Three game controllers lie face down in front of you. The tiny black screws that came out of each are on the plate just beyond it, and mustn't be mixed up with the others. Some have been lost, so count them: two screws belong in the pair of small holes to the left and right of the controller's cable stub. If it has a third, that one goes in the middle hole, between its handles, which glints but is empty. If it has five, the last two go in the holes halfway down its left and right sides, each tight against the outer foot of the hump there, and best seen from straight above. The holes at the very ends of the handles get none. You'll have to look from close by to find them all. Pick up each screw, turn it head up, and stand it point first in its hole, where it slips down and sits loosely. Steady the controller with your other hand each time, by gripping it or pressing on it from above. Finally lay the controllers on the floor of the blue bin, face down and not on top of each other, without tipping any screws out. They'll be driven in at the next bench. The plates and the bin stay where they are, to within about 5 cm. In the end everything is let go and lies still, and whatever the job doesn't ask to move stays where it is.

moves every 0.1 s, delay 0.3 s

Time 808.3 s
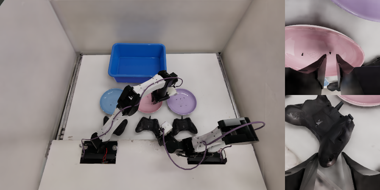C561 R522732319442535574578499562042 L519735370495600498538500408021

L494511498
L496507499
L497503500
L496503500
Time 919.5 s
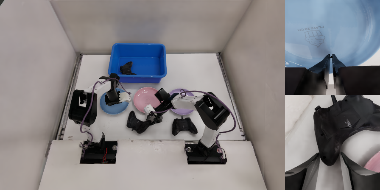C561 R508733333426549455449502586038 L446736365502600497518497402007

L504491510505455500500
L503493512506462500500
L502495514506468500500
L502497515507478500500
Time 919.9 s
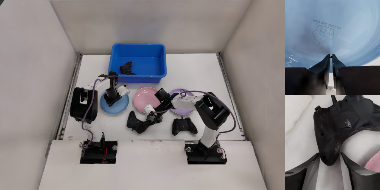C561 R508733333426549455449502586038 L446736365503600498557497418007

L502498514506486500500
L502499512506492501500
L501501508504495501500
L500499507504496501500
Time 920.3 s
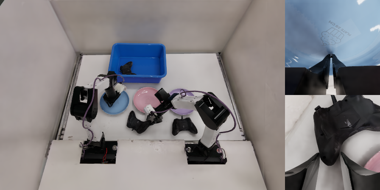C561 R508733333426549455449502586038 L446738365503600498579497439007

L500499507504497501500
L500499507504497501500
L500499506504497501500
L500499506504497501514
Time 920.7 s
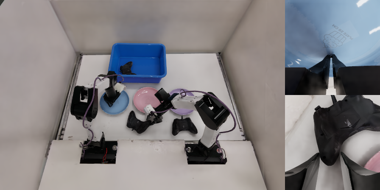C561 R508733333426549455449502586038 L446739366503600499582498443007

L500499506504497501509
L500499506503498500506
L499500507504499501500
L500499507504500501500
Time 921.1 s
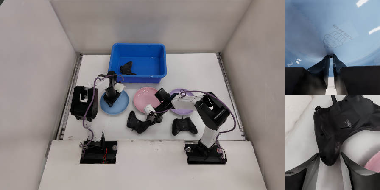C561 R508733333426549455449502586038 L446739366503600499583497444013

L500499507503500501500
L500499506503500500500
L500492506
L501485505
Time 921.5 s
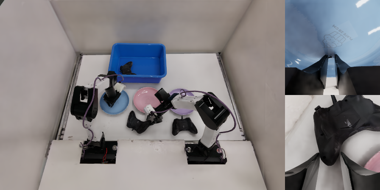C561 R508733333426549455449502586038 L446739366503600500583498445015

L500481504501510501505
L498477503499519502505
L495473502496538505507
L493471498492553508500
L493472494489563512500
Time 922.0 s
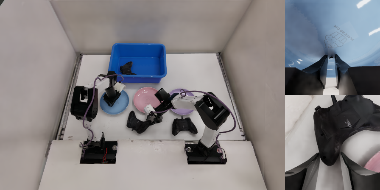C561 R508733333426549455449502586038 L446738367502600501582499443017

L494474493489566514500
L497481492491554512500
L501486493495541510500
L503495489495525506500
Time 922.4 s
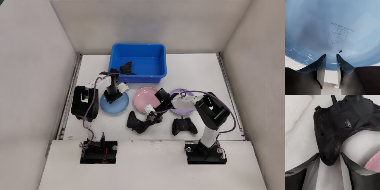C561 R508733333426549455449502586038 L445734370495600501552504414022

L504503483494516504500
L503502483494509502500
L501498486495505501500
L500495489496504501500
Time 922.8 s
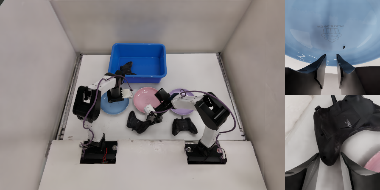C561 R508733333426549455449502586038 L446734371487599502516504401022

L499494488495503501500
L499494487495503501500
L499494486494503501500
L499494486495503501500
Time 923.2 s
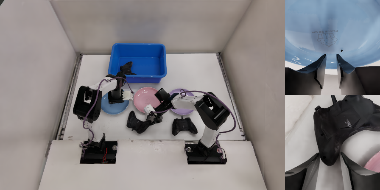C561 R508733333426549455449502586038 L446735370487599502513503401022

L498494487495502501500
L498495490496501501500
L498496493
L499498496
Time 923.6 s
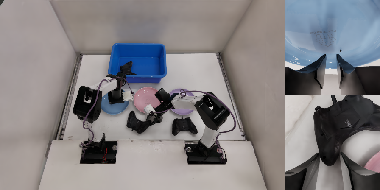C561 R508733333426549455449502586038 L446735369486599500511502401022

hold
hold
L501500503
L501499503
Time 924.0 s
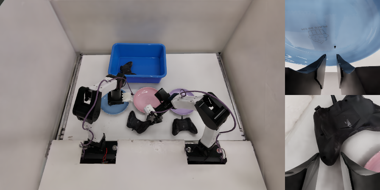C561 R508733333426549455449502586038 L446734367485599497510498401022

L501499503
L501499503
L501499503
L501499503
L501500503
L501500503
L504503501502499499500
L507506499502498499500
L508509497
L507511495
L503512494
L500512494
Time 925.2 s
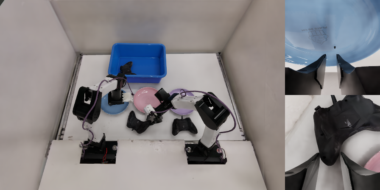C561 R508733333426549455449502586038 L446734367485599497510499400022

L499511496
L499512496
L499513495
L498515493
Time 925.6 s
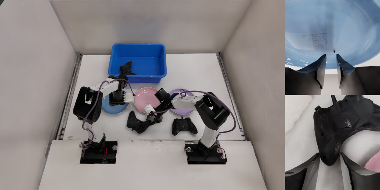C561 R508733333426549455449502586038 L448735367486599499510501400022

L498514492
L498512493
L498510494
L499509495
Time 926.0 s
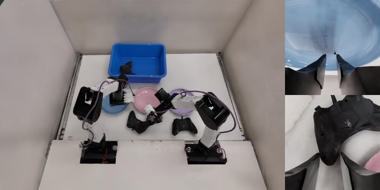C561 R508733333426549455449502586038 L448736367486599500510502401022

L498509494497499501500
L498509494497499501500
L498509494497499501500
L499508495
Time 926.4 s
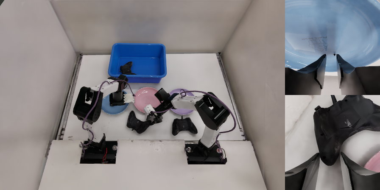C561 R508733333426549455449502586038 L448737367486599501510502401022

L499505497
L500502499
hold
hold
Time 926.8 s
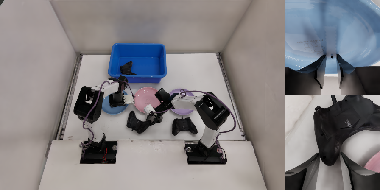C561 R508733333426549455449502586038 L448739365485599498511500401022

L500501500500500500495
L500501500500500500495
L500501500500500500495
L500501500500500500495
L500501500500501500495
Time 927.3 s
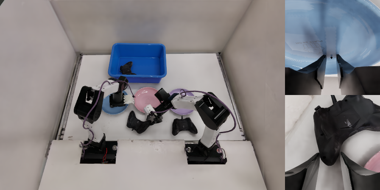C561 R508733333426549455449502586038 L448739365485599498511500401020

L500501500500501500495
L500501500500501500495
L500500500500501500495
L500500500500500500495
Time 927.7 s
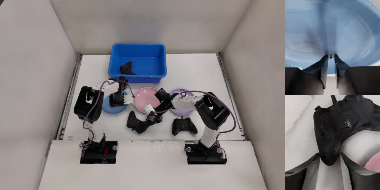C561 R508733333426549455449502586038 L448739365485599498511499401014

L500500501500500500495
L500500501500500500495
L501500502
L501500502
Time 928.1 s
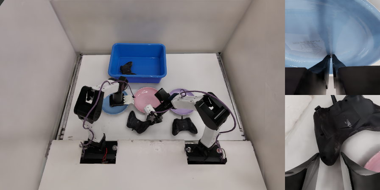C561 R508733333426549455449502586038 L448739364485599497511499401005

L501500502
L501500502
L501500502501500499508
L501500502
hold
L501500502
L501500502
L501500502
L502500501
L502500501
L502500502
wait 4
L501493501
L501487501
L503478494499496500500
L505469488498491500500
L520461476499477497500
L532454465500463496500
L541454457502459488500
L544455455505458482500
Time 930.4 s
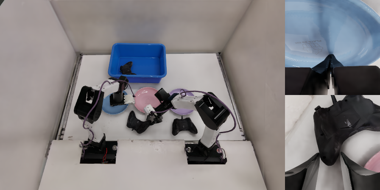C561 R508733333426549455449502586038 L449737364486599497514499401002

L542457457511457475500
L541461458515456472500
L539466461520456469500
L540468470526456466500
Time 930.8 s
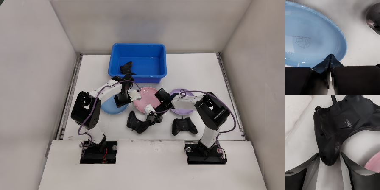C561 R508733333426549455449502586038 L463727357501600502542502409002

L534469479532457465500
L526469489537457465500
L514472498539460467500
L504476504540461469500
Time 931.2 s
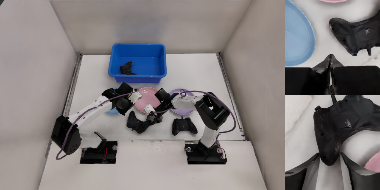C561 R508733333426549455449502586038 L476718344527592528569501428002

L497485506536466474500
L493490504532470477500
L493499502524477484500
L493505500518483488500
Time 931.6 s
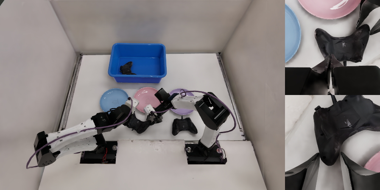C561 R508733333426549455449502586038 L483714336543565563583499444002

L493508501511488492500
L492512501506491496500
L491513502504493499500
L490514501503494502500
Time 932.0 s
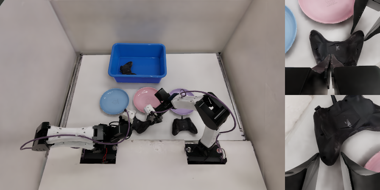C561 R508733333426549455449502586038 L485717331545546577587498451002

L490509503503494502500
L491503505503494501500
L491498507504493499500
L491497508504493499500
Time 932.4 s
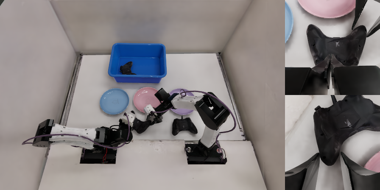C561 R508733333426549455449502586038 L485723329544545578587499451002

L491497507504493500500
L490496508504493500500
L491497507504494500500
L492498506503495501500
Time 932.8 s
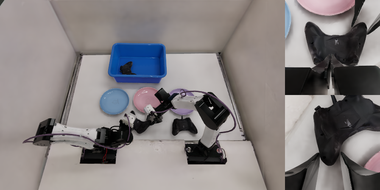C561 R508733333426549455449502586038 L485724329544546577587499451002

L493499504502497502500
L495500502
L497501500
hold
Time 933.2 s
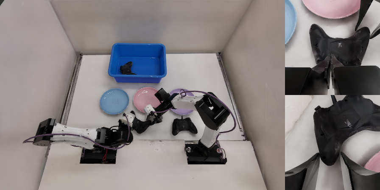C561 R508733333426549455449502586038 L484723330541543581590499455002

hold
hold
hold
hold
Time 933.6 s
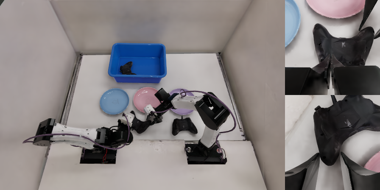C561 R508733333426549455449502586038 L482723331539543582590501457002

L503501499500501498500
L504503499
L504505498500500497500
L505506498
L505507497
L504508498
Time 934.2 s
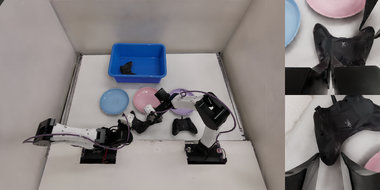C561 R508733333426549455449502586038 L482723331539543582590501456002

L502508498500499499500
L501509498500500500500
L501506499
L501504499
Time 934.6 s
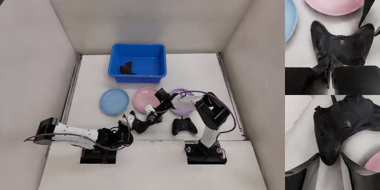C561 R508733333426549455449502586038 L483726330539543581590501456002

L502501500
L502501500
hold
hold
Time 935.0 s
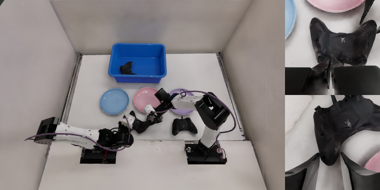C561 R508733333426549455449502586038 L482727329539544581590502456002

hold
hold
hold
hold
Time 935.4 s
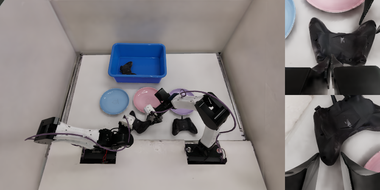C561 R508733333426549455449502586038 L483728329539543581590502456002

hold
hold
hold
L499500499
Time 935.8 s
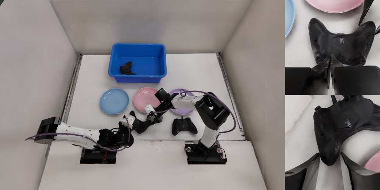C561 R508733333426549455449502586038 L483727329540543581590501456002

hold
hold
hold
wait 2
L498500500
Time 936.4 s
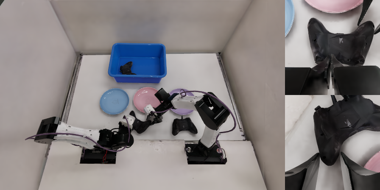C561 R508733333426549455449502586038 L483727329540543581590500456002

L498500500
hold
hold
hold
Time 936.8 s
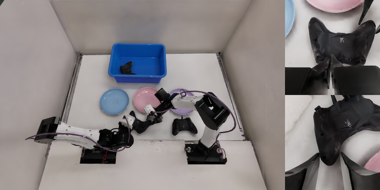C561 R508733333426549455449502586038 L483728329540543581590501456002

hold
hold
L502499499
L503500499
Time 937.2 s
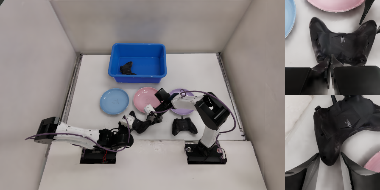C561 R508733333426549455449502586038 L482728329539543581590501456002

L503500499
L502500499
L502499499
L503499499
L502499499
L502500499
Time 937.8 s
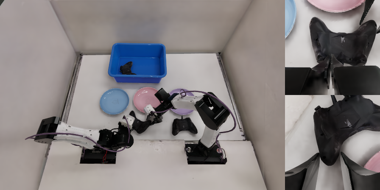C561 R508733333426549455449502586038 L482728329539543582590502456002

L502499499
L502499499
L502499499
L502499499
L502499499
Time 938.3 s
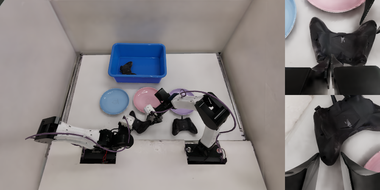C561 R508733333426549455449502586038 L482728329539542582590502456002

L502499499
L502499499
L502499499
L503499499
L503499499
L502499500
L502499500
hold
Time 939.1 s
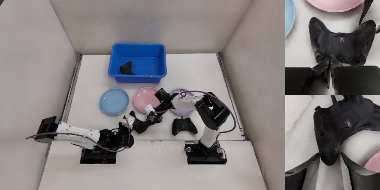C561 R508733333425549455449502586038 L483728329539543581590502456002

hold
L501499500500500499514
L501500500500500499507
hold
hold
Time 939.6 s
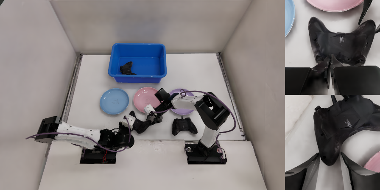C561 R508733333426549455449502586038 L483728329539543581590502456002

hold
hold
hold
R500500500500500500528
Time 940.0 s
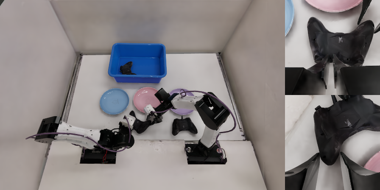C561 R508733333425549455449502586037 L483728328540543581590501456008

R500500500500500500528
R500500500500500500521
hold
hold
hold
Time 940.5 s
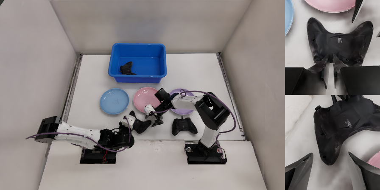C561 R508733333425549455449502586064 L484727328540543581590500456008

hold
L499496500
L500491500
R500492500 L501483498500501502500
R500483500 L502476496499503504500
R512476498500503494500 L506475489493516509510
R524470496500506488500 L507482484486529516510
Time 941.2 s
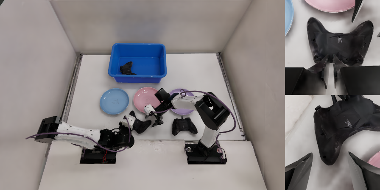C561 R508733333425549455449502586065 L484727328540543581590501456008

R548474495503513480511 L505489481482538519523
R569482497506520472511 L504491481480543519516
R585493498507525466514 L506493479483549519526
R595504493506527463507 L508493478485553516516
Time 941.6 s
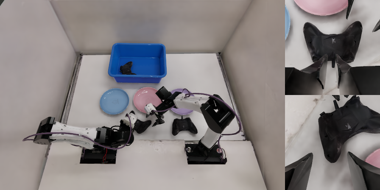C561 R510725332426551457450501587066 L486720327547550573584501446019

R597513491503526461510 L510491479490558512525
R597517491502526460506 L511490481493561509515
R591519496501526463500 L511489483497564505525
R585520499502525467500 L511487485500565500515
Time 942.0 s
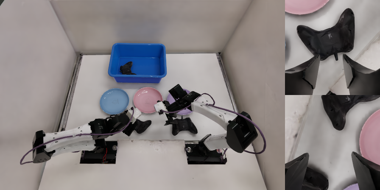C561 R529715333430568480470497595081 L485718327556568547562503422049

R567524498500520474500 L511487487502565495525
R550526496498515481500 L511486488502563491515
R532529493495509486500 L511486487501561484515
R522530491494505489500 L512485486500559479505
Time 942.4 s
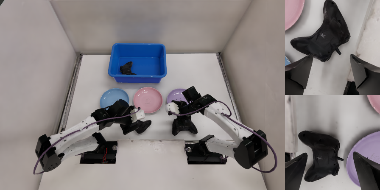C561 R551716333447585500493496600086 L486717327563577514518503402077

R516523493495503491500 L510487488496552474500
R512517497497503493500 L509487490493546471500
R510512501498502494500 L508494496488532476500
R509511501499502494500 L507501500485521482500
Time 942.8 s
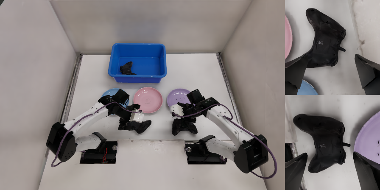C561 R559722331455589501501499600086 L487719328564574479467501405093

R509511500498502494500 L506503497488512488500
R509511499498502494500 L505503496492506491500
R508510499498502494500 L504495494495502492500
R506506500499502496500 L504490494496500493500
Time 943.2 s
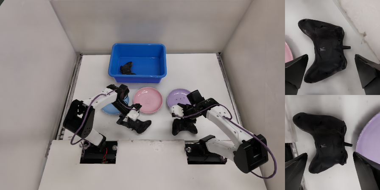C561 R560723331455589502501499600086 L488723331562563453440499420093

R503503500 L504489493494498494500
R501500500 L504489493494498494500
L504489493493498495500
L504489493493498495500
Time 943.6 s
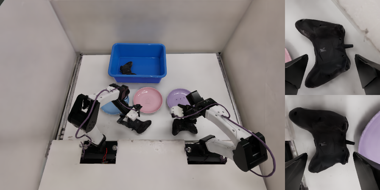C561 R562725331460592501503501600086 L488726332561561449436501424093

L503490492493498495500
L503492493494498496500
L502494495496498498500
L501497497
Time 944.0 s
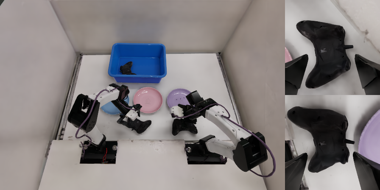C561 R562725331460592501504500600086 L488725332562560449436502424093

L500499498
hold
hold
hold
